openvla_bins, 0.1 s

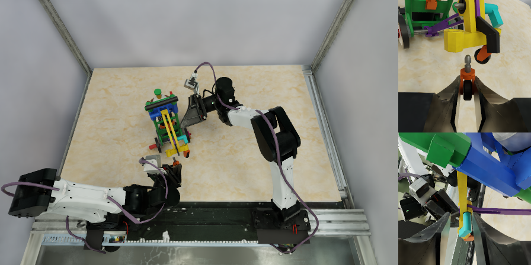R -61 -32 876, -93 33 -17, -19 -2 98, 30. L -82 120 878, 22 -73 65, 88 -14 -45, 17. Camera 946, -4 -49 -87

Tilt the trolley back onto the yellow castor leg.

128 128 128 128 128 128 87 128 128 128 128 129 127 9
